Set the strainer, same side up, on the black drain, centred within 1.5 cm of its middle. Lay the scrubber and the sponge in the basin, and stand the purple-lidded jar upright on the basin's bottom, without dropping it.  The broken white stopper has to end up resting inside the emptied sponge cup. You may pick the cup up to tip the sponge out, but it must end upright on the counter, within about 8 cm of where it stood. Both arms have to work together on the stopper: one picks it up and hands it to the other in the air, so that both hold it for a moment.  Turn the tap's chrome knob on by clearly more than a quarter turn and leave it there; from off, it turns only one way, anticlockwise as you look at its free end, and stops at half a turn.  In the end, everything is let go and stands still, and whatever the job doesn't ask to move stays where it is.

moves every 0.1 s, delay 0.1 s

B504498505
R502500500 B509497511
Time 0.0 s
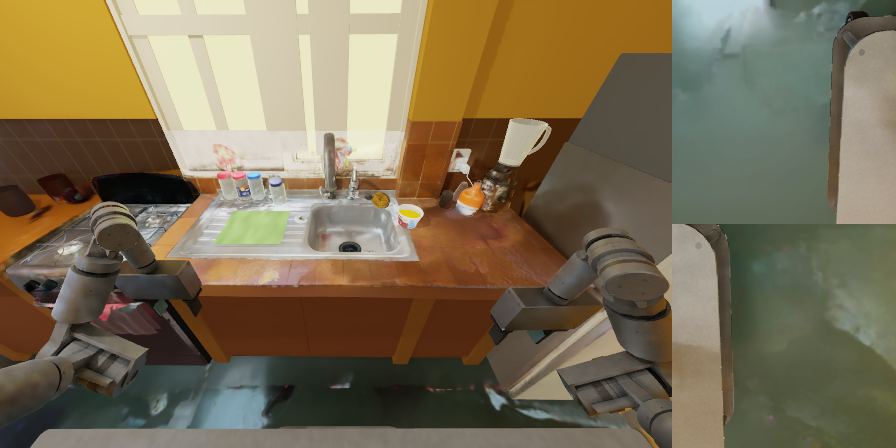C537 R599628317498600502600501504083e628604292 L399628334502600499600498498083e380603298 E500537

R502500500 B514496516
B517495518
B518494520
R502500500 B517494520
B517494520
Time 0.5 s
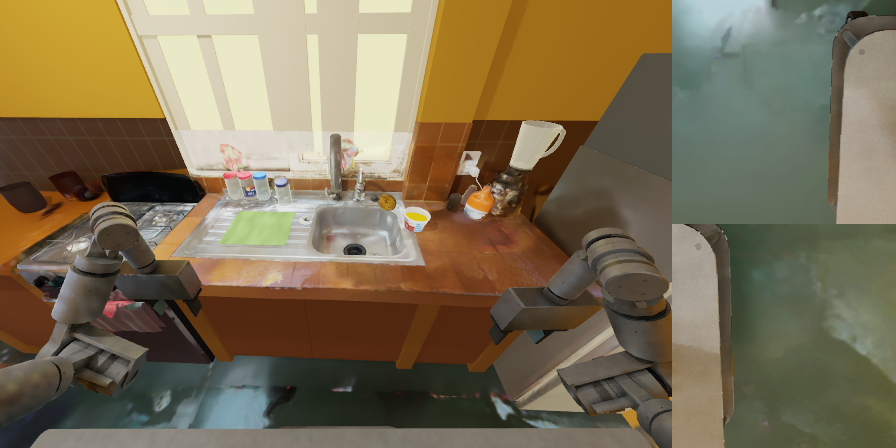C537 R599630320498600502600501504083e627607293 L398631336502600498600498499083e379605300 E500537

B517494520
B518494521
B518494521
B518494521
B518494520
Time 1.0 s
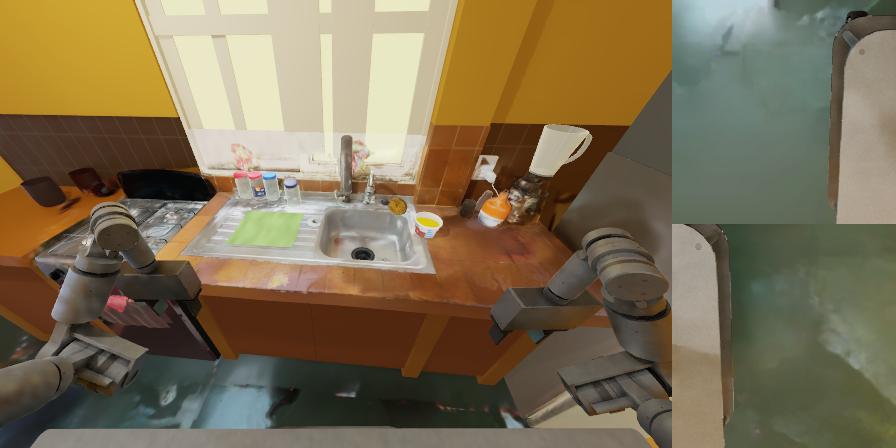C537 R604630321498600502600501504083e633607294 L403630336502600498600498499083e385605300 E500537

B517494520
B517494520
B517494520
B517494521
B518494521
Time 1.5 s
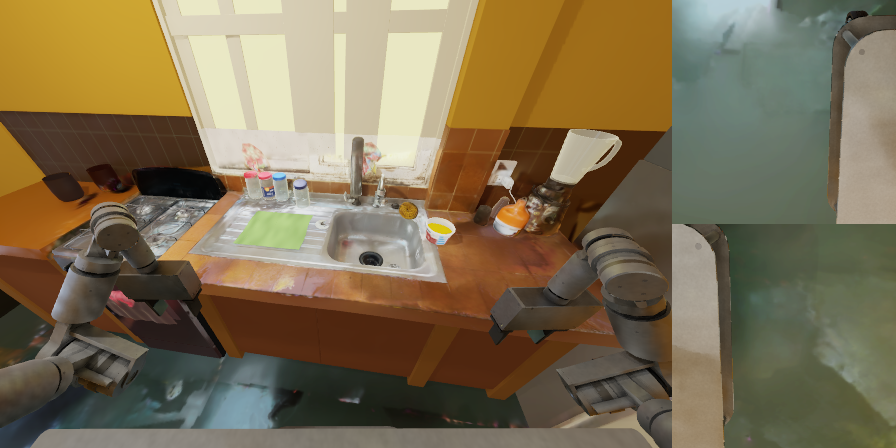C537 R598634315499600502600501503083e627611288 L398634332502600498600498498083e379609296 E500537

B518494521
B518494520
B517494520
B517493520
B517493520
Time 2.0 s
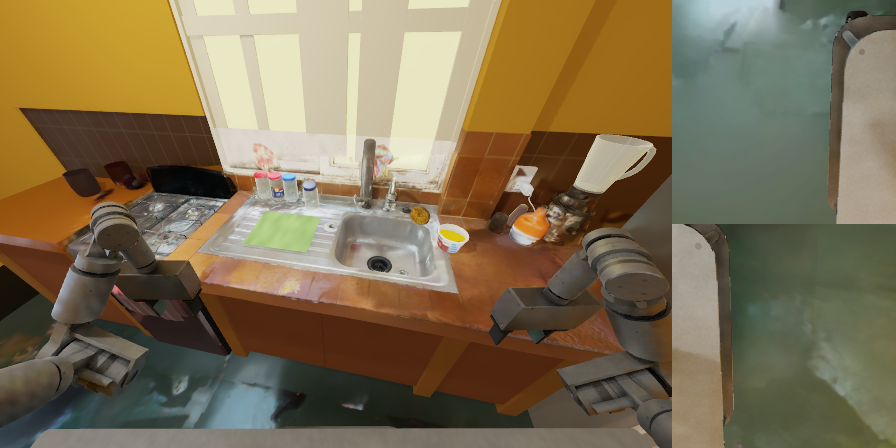C537 R600633316499600502600501502083e628610289 L399633335502600498600498497083e381608299 E500537

B517493520
B518494520
B518494520
B518494521
B517494521
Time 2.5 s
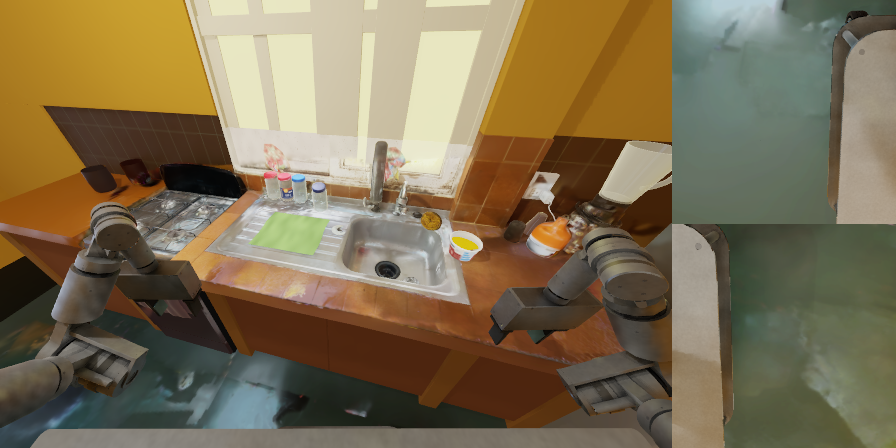C538 R601630316499600502600501503083e629607288 L400631333502600498600498498083e381605297 E500537

B517494521
B517494520
B517494520
B517494520
B517494520
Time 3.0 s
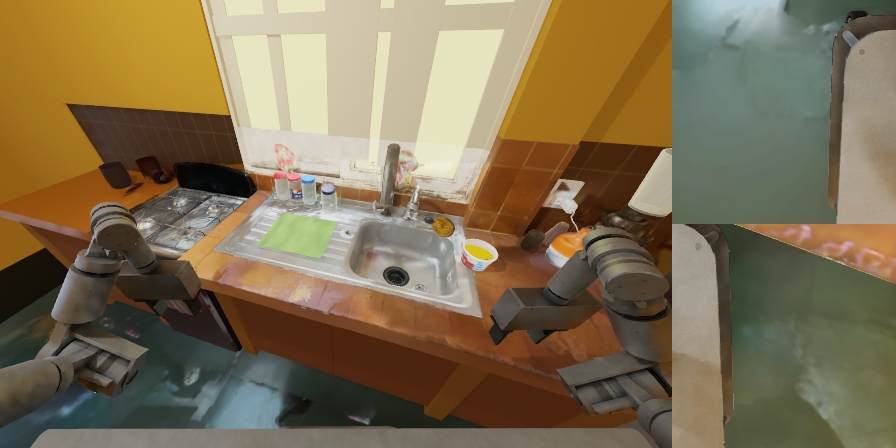C537 R600634314499600502600501502083e628611286 L400634333502600498600498497083e381609297 E500537

B517494520
B518494521
B518494521
B518494521
B517494521
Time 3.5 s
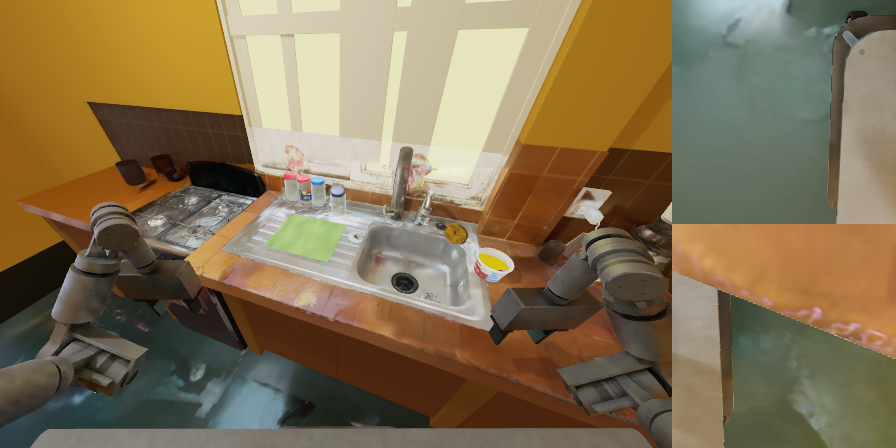C537 R601631318499600502600501504083e630607291 L400631333502600498600498499083e382606297 E500537

B517494520
B517494520
B517494520
B518494520
B518495520
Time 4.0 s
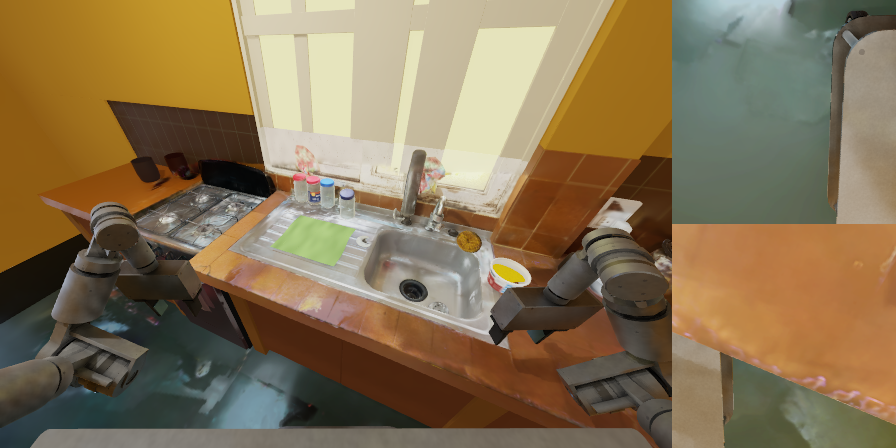C537 R601633318499600502600501504083e629609292 L400633333502600498600498499083e382608297 E500537

B518495520
B518496520
B518496521
B518496521
B518495521
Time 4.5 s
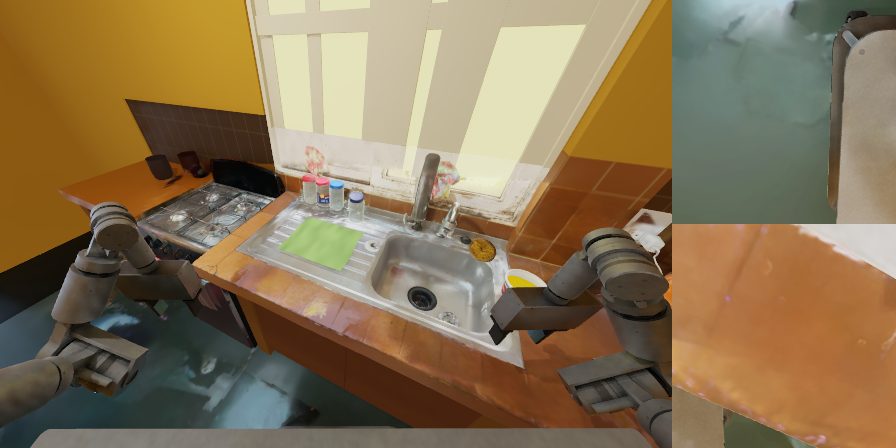C537 R599631320499600502600501503083e627608293 L398632338502600498600498497083e380607302 E500537

B518495520
B518495520
B518495520
B518496520
B518496521
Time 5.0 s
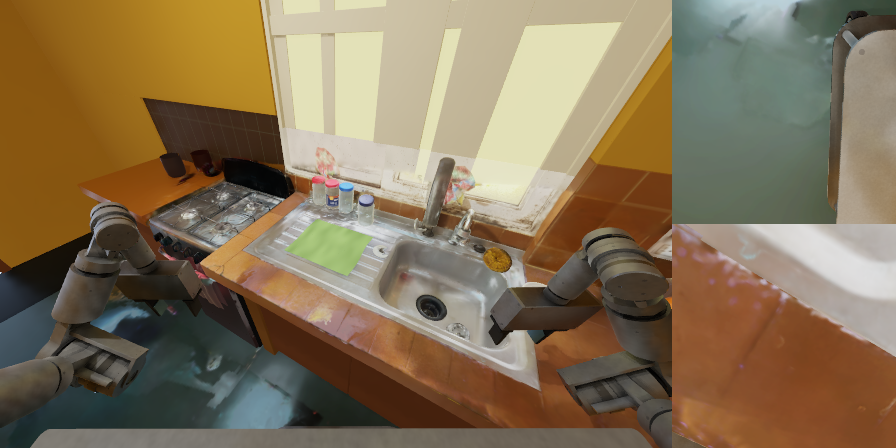C538 R600632317499600502600501503083e629609290 L399632334502600498600498498083e381607298 E500537

B518496521
B518495520
B518495520
B518495520
B518495520
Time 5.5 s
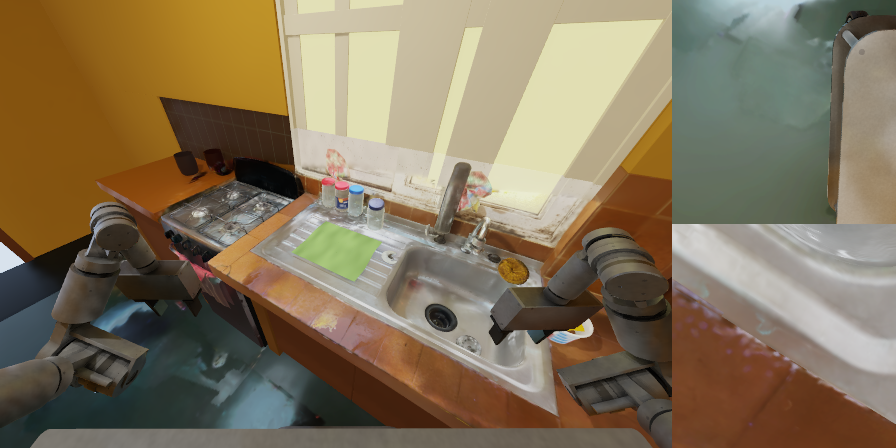C536 R601627317499600502600501504083e629604290 L400628333502600498600498499083e381603297 E500537

B518496521
B518496521
B518496521
B518495520
B513496514
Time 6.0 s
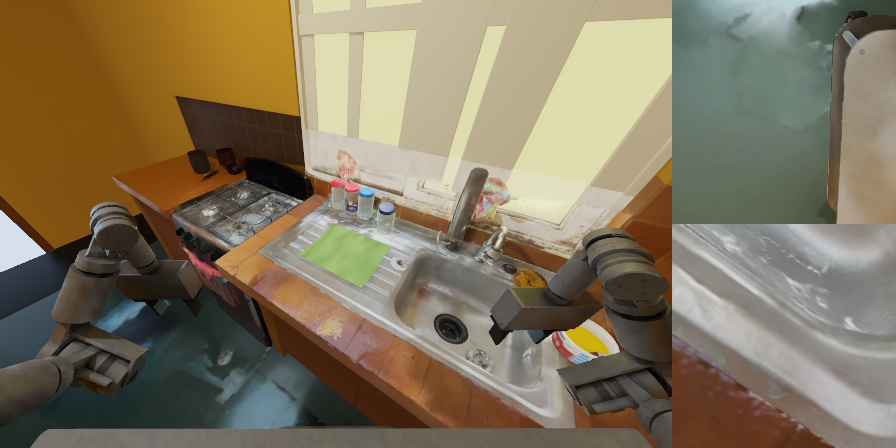C537 R603632315499600502600501503083e632609287 L402633332502600498600498498083e384608296 E500537

B508498509
hold
hold
hold
hold
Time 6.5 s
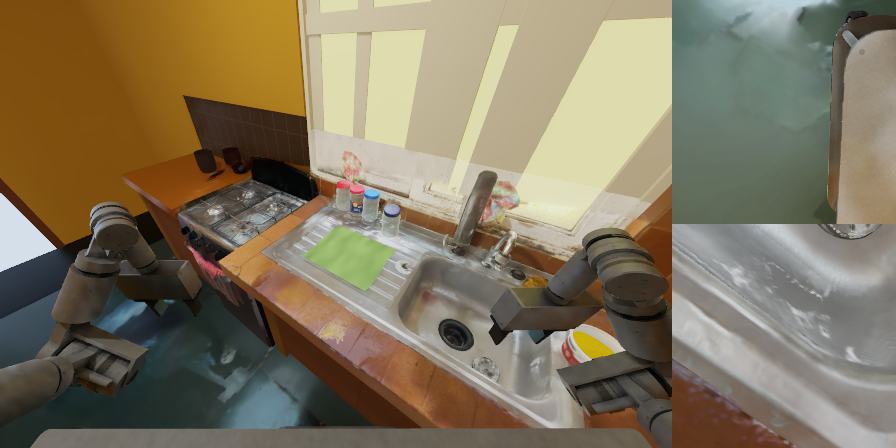C537 R600633314499600502600501503083e628609287 L399633332502600498600498498083e380608296 E500537

hold
R502502504501504499500
R503504508503508499500
R506507517505515498500e514494495
R510510525507522496500e515492496
R515512526508524494500
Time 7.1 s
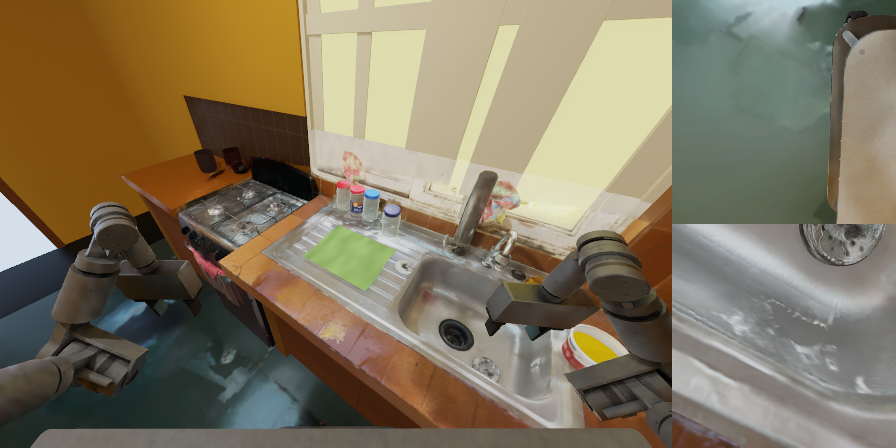C537 R603635322503599510598499479083e631609286 L399633332502600498600498498083e380608296 E500537

R512512527508525495500
R511512527508525496500
R511512527508524496500
R511512526508524496500
R510511525508523496500
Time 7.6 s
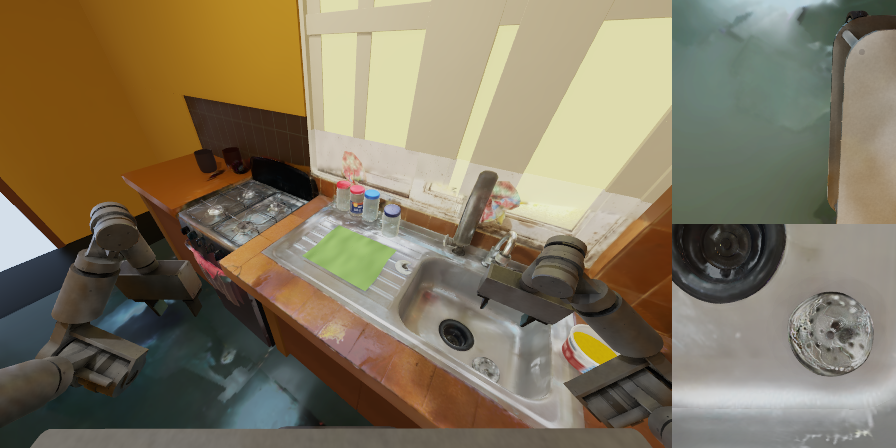C537 R610641338520596521576499435083e629609286 L399633332502600498600498498083e380608296 E500537

R507508518505516497500
R504505511503510498500
R502503505501505499500
hold
hold
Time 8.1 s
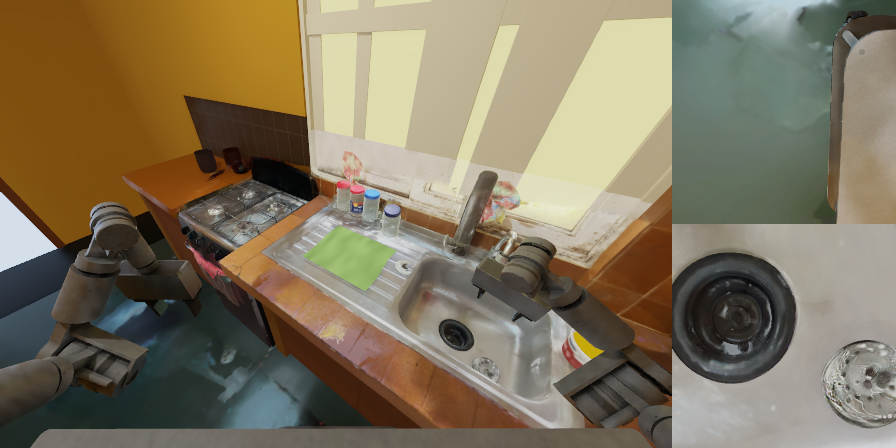C537 R612644343527594521563500422083e627611286 L399633332502600498600498498083e380608296 E500537

hold
R500505497500498500500
R501511494499497501500
R503524485498495502500
R504534479497492503500
R505540475496491503500
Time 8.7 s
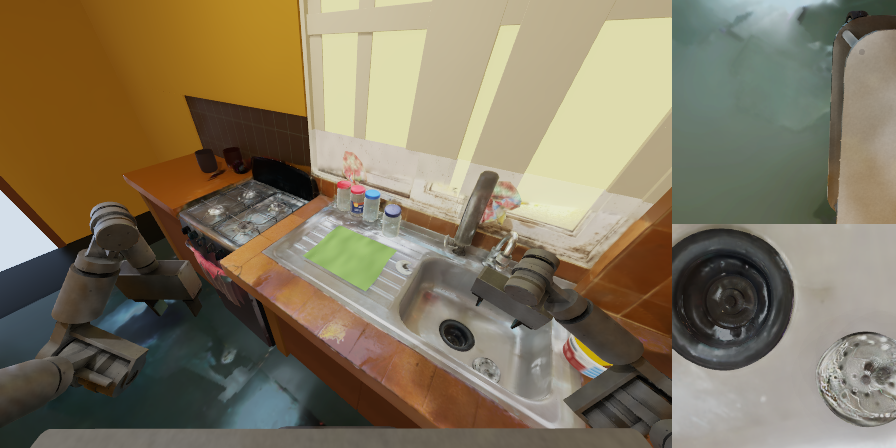C537 R612651339522595522569501427083e630613281 L399633332502600498600498498083e380608296 E500537

R506543473496491503500
R506541474495491503500
R506538475496491503500
R504527483497494502500
R504516489498497501500
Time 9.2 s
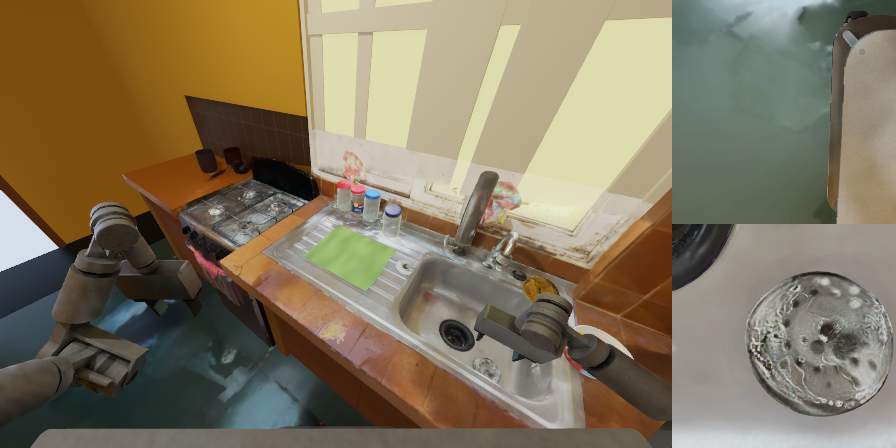C537 R614674325513598517581500441083e638619263 L399633332502600498600498498083e380608296 E500537

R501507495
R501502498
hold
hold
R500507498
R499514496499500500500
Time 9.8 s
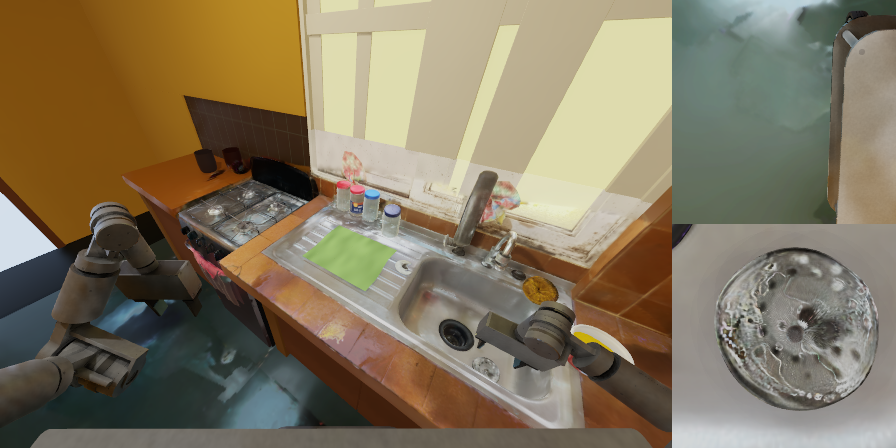C537 R614676325511598519581502442083e639620260 L399633332502600498600498498083e380608296 E500537

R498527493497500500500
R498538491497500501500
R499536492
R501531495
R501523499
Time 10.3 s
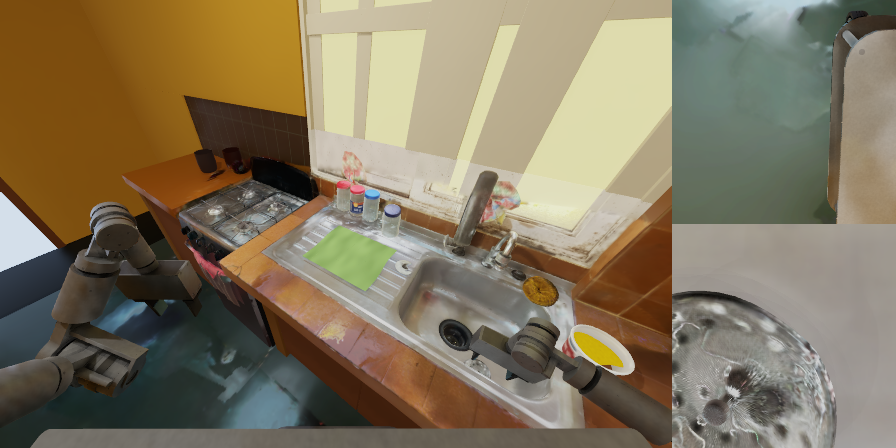C537 R614693322510598515581500441083e637623256 L399633332502600498600498498083e380608296 E500537

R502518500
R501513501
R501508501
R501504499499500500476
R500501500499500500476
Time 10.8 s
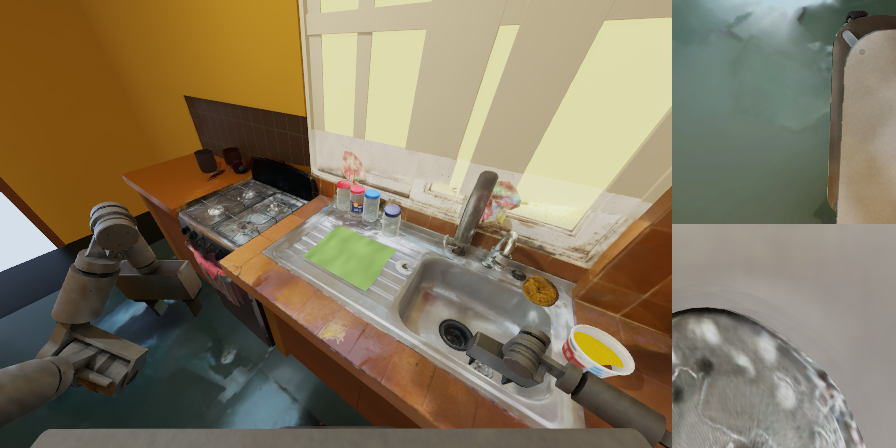C537 R614699322510598515581500441068e636624255 L399633332502600498600498498083e380608296 E500537

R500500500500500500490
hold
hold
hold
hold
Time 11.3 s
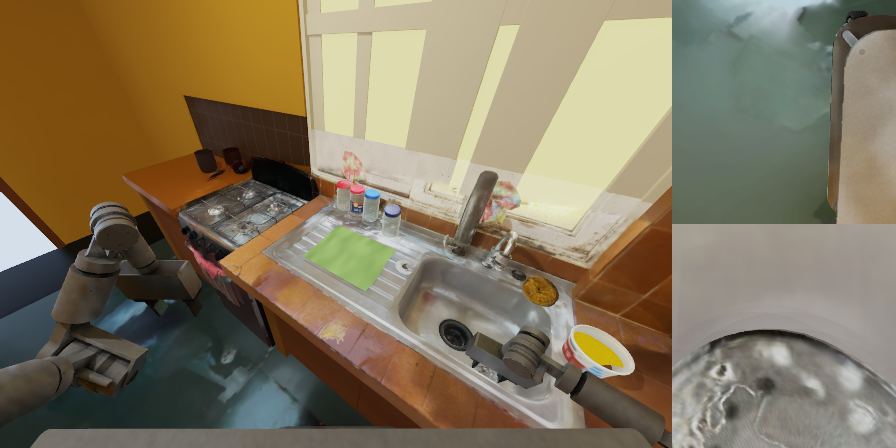C537 R614699322510598514581500442059e636624255 L399633332502600498600498498083e380608296 E500537

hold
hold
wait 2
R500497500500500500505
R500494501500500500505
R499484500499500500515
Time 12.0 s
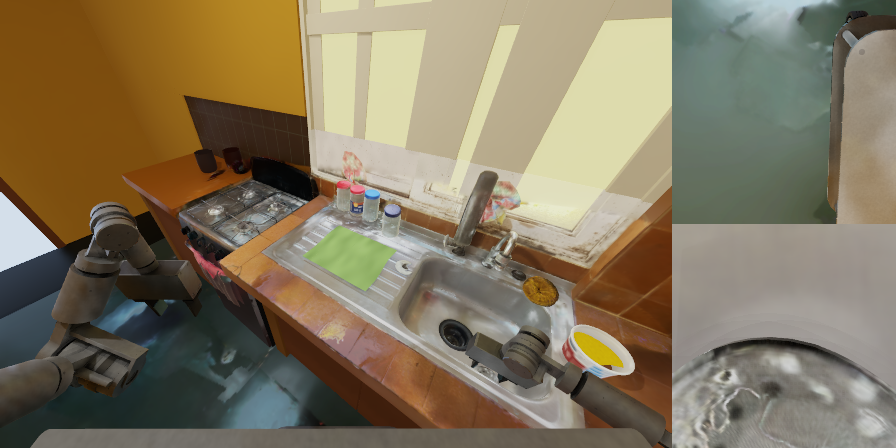C537 R614698321510598514581500442063e636624256 L399633332502600498600498498083e380608296 E500537

R499474500499500500513
R498461500500500502508
R497451498499500502500
R498463500
R498478502500500501500
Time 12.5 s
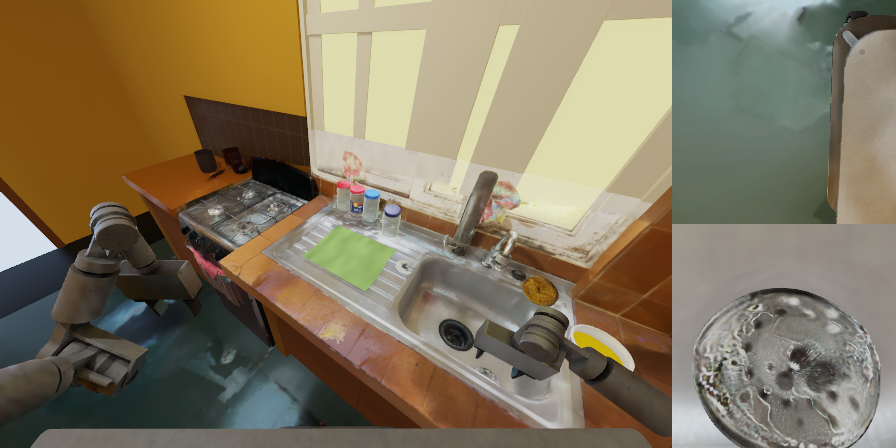C537 R613678321509599513581500442081e639621259 L399633332502600498600498498083e380608296 E500537

R499490500
R500498501
hold
hold
R499505498499499501500
R498509495498498502500
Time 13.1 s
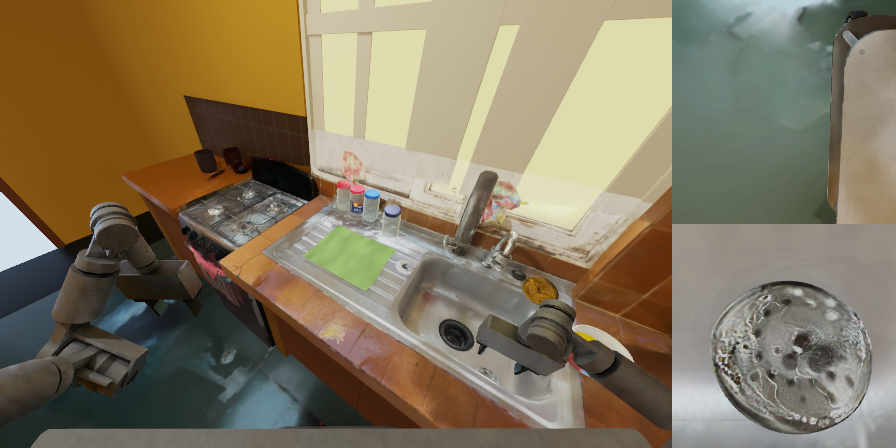C537 R613676320508599511582500442081e639620260 L399633332502600498600498498083e380608296 E500537

R496520491495497503500
R493530488493495504500
R493531488494495504500
R494530488495495503500
R497524492497497502500
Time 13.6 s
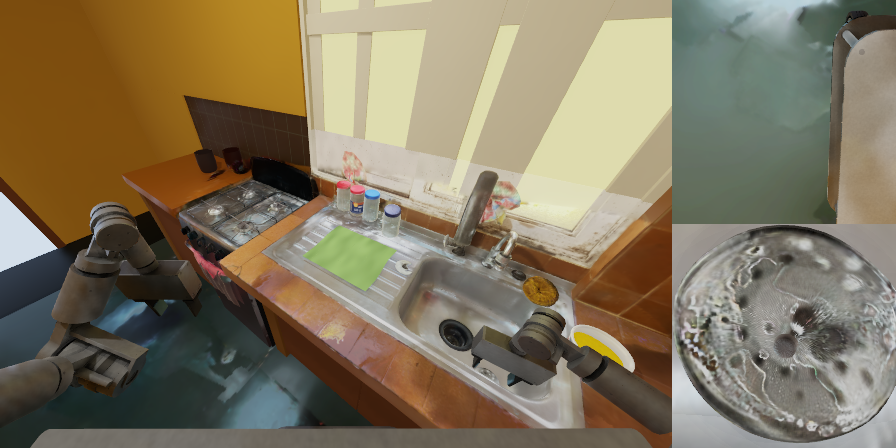C537 R610689316501600503586500448081e638621258 L399633332502600498600498498083e380608296 E500537

R499518497
R499514499
R500513499
R500509500
R500505499
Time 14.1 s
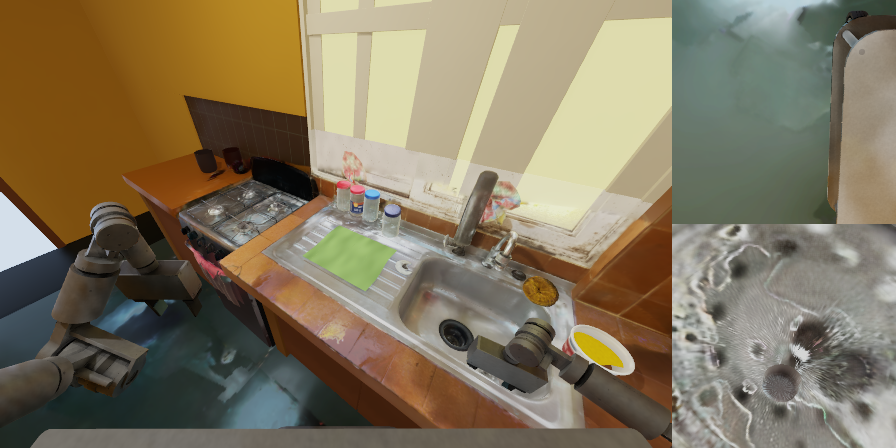C537 R610698314500600501586501450081e637623257 L399633332502600498600498498083e380608296 E500537

R500503500499500500477
R500501500499500500477
R499500500500500500487
R499501500500500500487
R500500500500500500487
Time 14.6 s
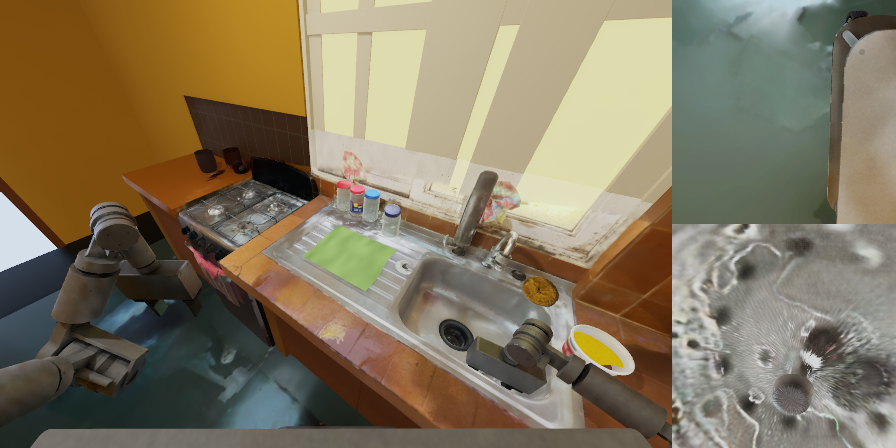C537 R610699314500600500586500450072e636623258 L399633332502600498600498498083e380608296 E500537

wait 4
R500496503
R499492505
R498487514502500499490
R498482523
R495488537503500499490
R494495549505500498490
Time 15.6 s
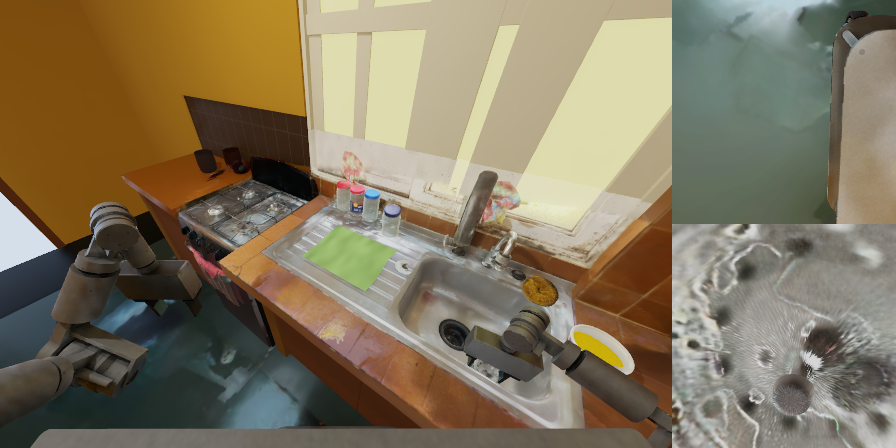C537 R609693322501600502586500450072e634622263 L399633332502600498600498498083e380608296 E500537

R494497551505499497490
R494498551505499497490
R494501544505500498490
R494503537504500498490
R496509523
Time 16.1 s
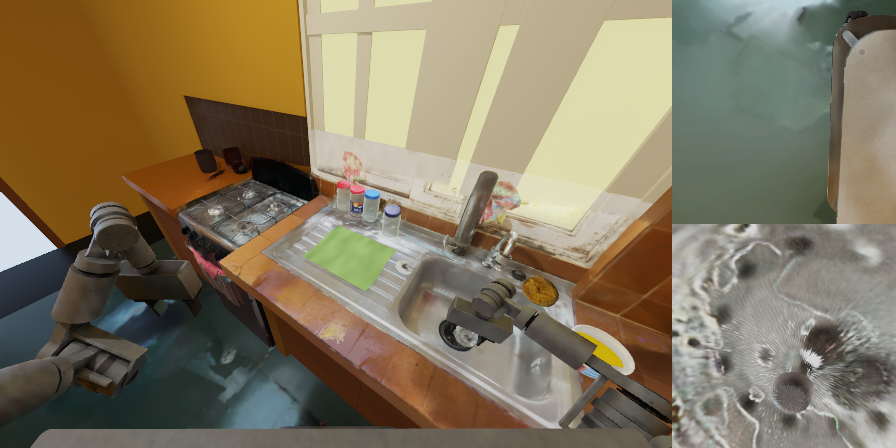C537 R606693349506599511587500450072e623618280 L399633332502600498600498498083e380608296 E500537

R498513511
R500511504501500499490
R499507502
R499504500500500500514
R500501500500500500511
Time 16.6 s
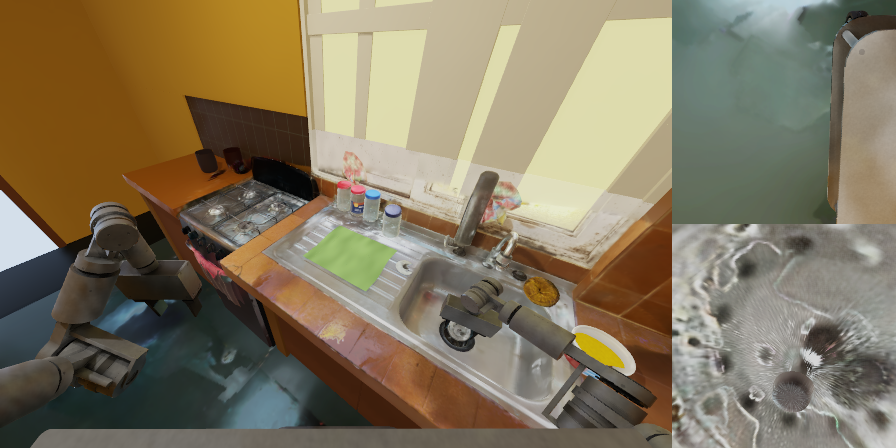C537 R605697353507599513587500450074e618617284 L399633332502600498600498498083e380608296 E500537

R500500500500500500505
hold
hold
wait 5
R500495500
R499491499
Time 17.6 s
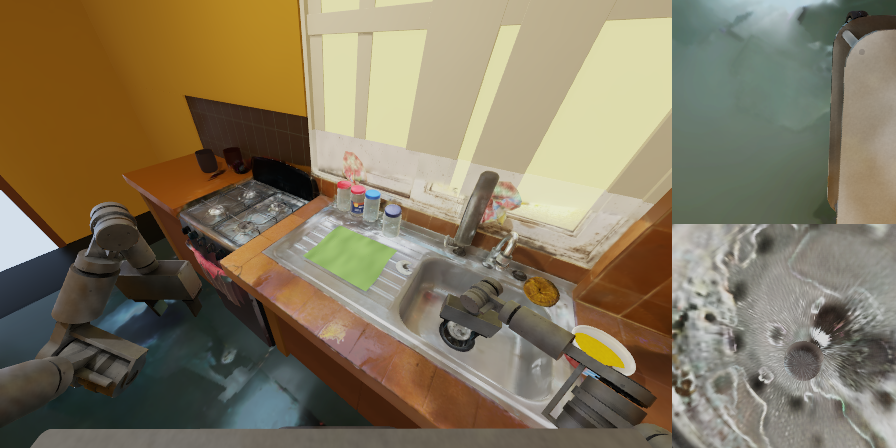C537 R604697353507599513587500451082e619617283 L399633332502600498600498498083e380608296 E500537

R499481498
R501471496
R508462493501502500500
R515455491502504499500
R520452489503504498500
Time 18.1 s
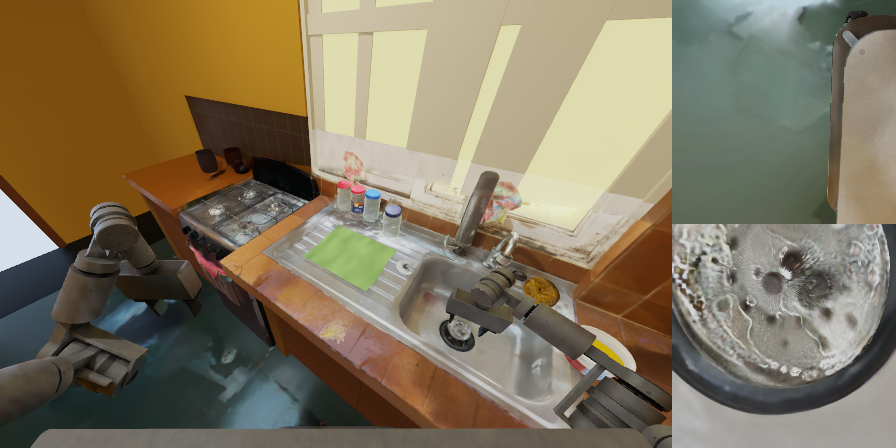C537 R608680349508599513586500448082e626615282 L399633332502600498600498498083e380608296 E500537

R521451488503503498500
R521450489503504499500
R521450489503504499500
R524453488503503498500
R526455487503504498500
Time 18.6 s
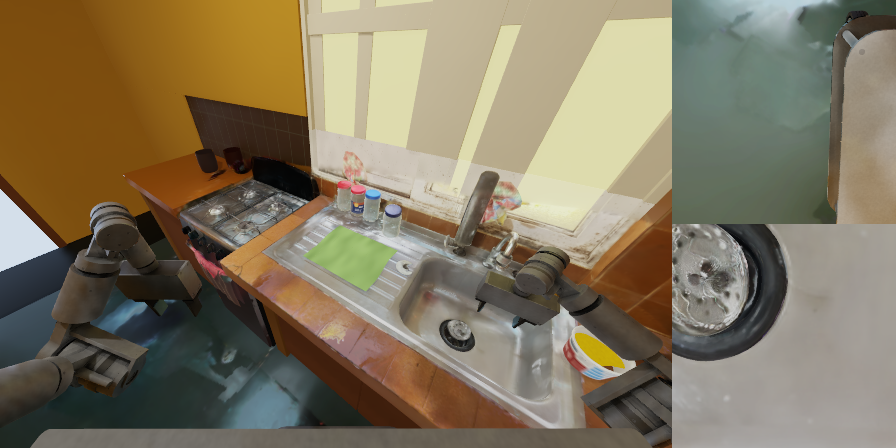C537 R618655342512598517582500443082e637610279 L399633332502600498600498498083e380608296 E500537

R530459484502504499500
R532462483502503499500
R537466481502503498500
R540469479502503499500
R542471478502503499500
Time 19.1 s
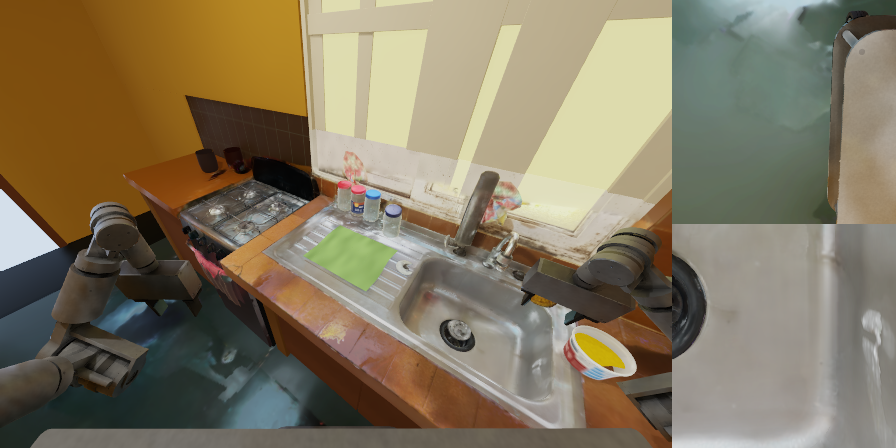C537 R638633331516597519578500437082e649601274 L399633332502600498600498498083e380608296 E500537

R543472477502503498500
R541474478502503498500
R539475479502503499500
R527482485
R516489491501502499500
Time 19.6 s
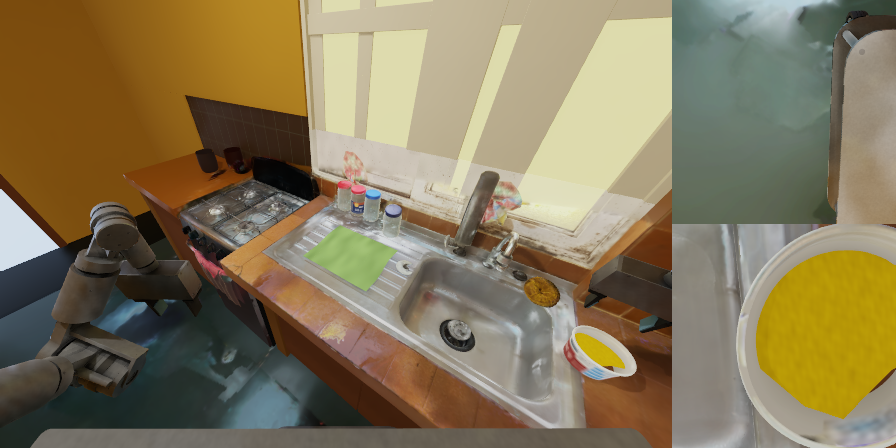C537 R659619320519596522575500433082e660595264 L399633332502600498600498498083e380608296 E500537

R508495496
R502499499
hold
hold
R500504502502503497495
R501508504504506493495
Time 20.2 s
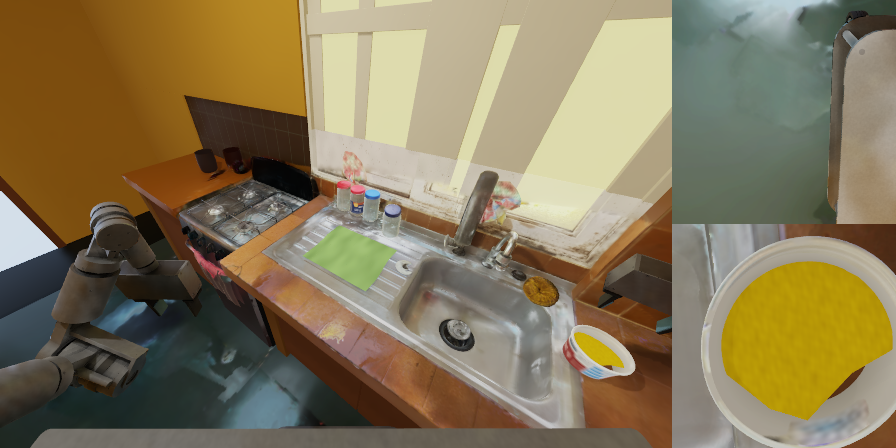C537 R661618320523595523572500431079e660595263 L399633332502600498600498498083e380608296 E500537

R501516506507512486485
R500522508511518479486
R498526508511520477480
R498527508511521477483
R497527509512520476479
